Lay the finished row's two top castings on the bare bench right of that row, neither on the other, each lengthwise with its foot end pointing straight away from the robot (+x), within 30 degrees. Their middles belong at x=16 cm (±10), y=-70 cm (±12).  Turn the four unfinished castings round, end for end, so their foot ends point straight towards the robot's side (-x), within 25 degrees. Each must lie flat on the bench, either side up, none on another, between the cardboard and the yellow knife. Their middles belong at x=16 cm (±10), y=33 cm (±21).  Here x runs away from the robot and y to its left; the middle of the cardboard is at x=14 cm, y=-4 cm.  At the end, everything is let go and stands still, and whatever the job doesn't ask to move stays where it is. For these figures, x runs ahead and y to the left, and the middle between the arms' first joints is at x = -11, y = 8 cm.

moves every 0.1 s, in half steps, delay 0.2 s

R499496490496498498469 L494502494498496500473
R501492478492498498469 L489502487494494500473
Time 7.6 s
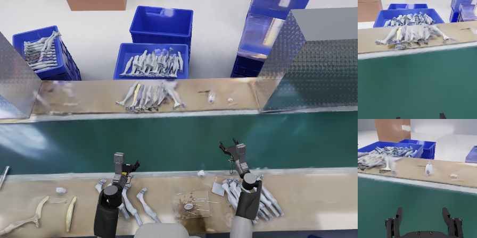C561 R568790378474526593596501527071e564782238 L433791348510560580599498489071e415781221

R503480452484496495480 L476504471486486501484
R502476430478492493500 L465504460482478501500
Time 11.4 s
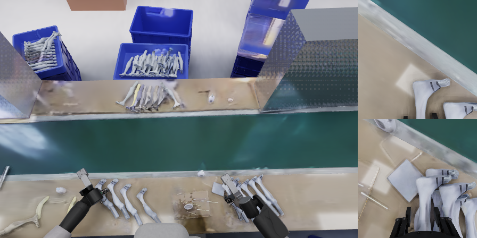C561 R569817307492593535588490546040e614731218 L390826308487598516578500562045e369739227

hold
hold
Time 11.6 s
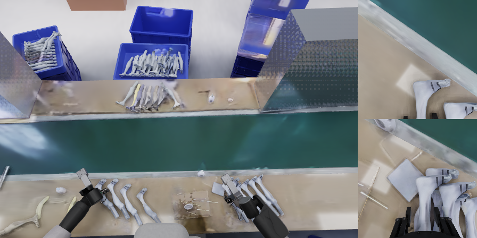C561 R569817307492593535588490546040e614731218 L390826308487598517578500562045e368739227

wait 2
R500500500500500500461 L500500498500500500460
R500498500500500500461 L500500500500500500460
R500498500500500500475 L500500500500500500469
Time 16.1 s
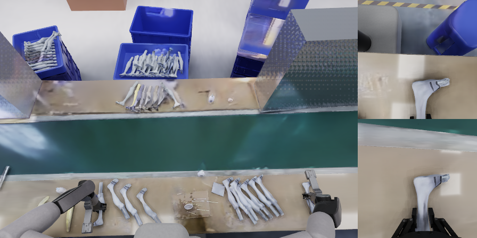C561 R683824310528591531596471499019e615713251 L392825286502598480401500490022e368702252

hold
R500500500500500500520 L500500500500500500520
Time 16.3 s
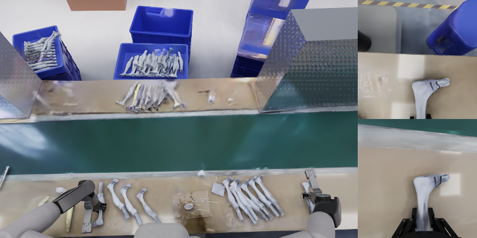C561 R683824310528591531596471499019e615713251 L392825286502598480401500490022e368702252

R500500500500500500520 L500500500500500500520
R492472493500500500516 L500470506500500500516
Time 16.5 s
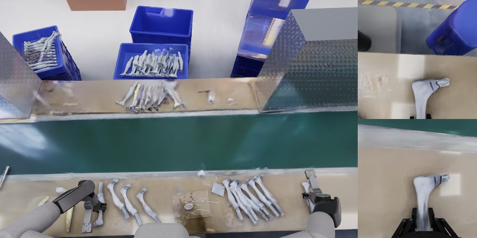C561 R683824310528591531596471499022e615713251 L392825286502598480401500490024e368702252

R489456481498498502500 L499442512
R482456501508504503500 L503458512e492500470
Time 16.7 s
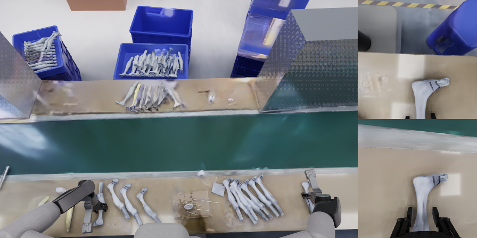C561 R683822308529591528595469502038e616713246 L392823286501598480400499490040e367701251

R461460514512502507500 L505458514e492500474
R461462518514502507500 L506472506
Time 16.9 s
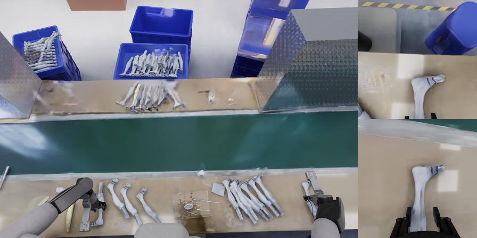C561 R683819305530592526595468503038e617714239 L392819288501598480400499490040e367700249

R468452494508500503500 L507460516502496498500
R437458480502492504500 L513468509500490500500
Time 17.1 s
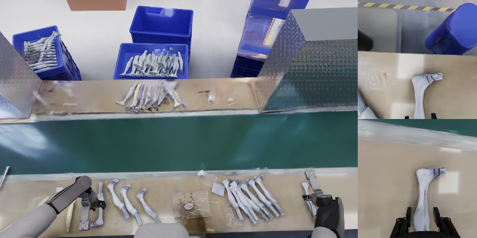C561 R679813308528591531595470501038e617722227 L392815289502598480401500490040e366700246

R409460484502486506500 L517480517504486500500
R387462481500482508500 L519494513502482500500
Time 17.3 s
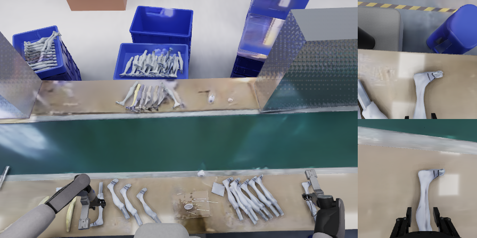C561 R674808306527591532595470504038e615724219 L393811290503598481401500486040e366699246

R377460480500478506500 L521498515502480500500
R372478478500478506500e470518430 L521500513500480502500
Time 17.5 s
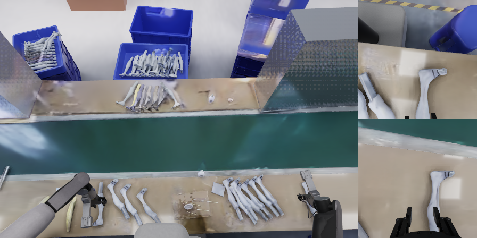C561 R662804305522591534596473510038e613726212 L395810292504598482402501479040e367698246

R370496476500478506500e470522440 L523500513500480502500
R369502482502478506500 L523500513502480502500e498512502
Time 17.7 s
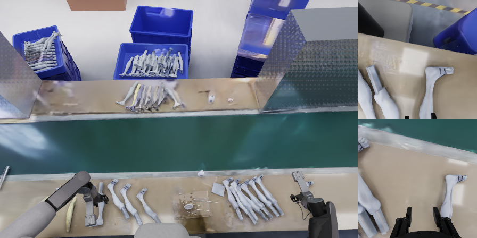C561 R649801303518592535595474518038e611727205 L398810294505598483404500471040e368697248

R369502482500478506500 L523500513502480500500e496518498
R371502480498478506500 L529502512502478498500
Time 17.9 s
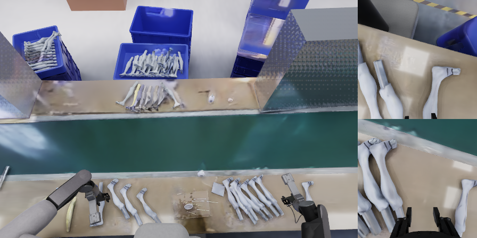C561 R639801302515592537594475524038e609728201 L399810295505599484406500466040e368696249

R372502478498476506500 L525502514502478500500
R372504478498478504500 L525500512500480502500
